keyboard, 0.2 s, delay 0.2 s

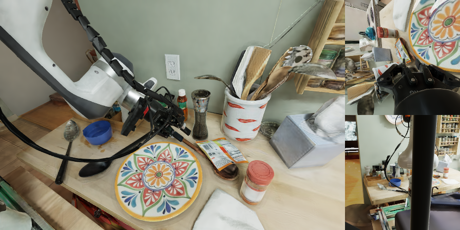R 7 368 391, 74 61 -28, -58 79 19, 40. Camera 449, -5 59 81, 100 8 0

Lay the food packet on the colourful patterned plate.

> a1 r1 x1
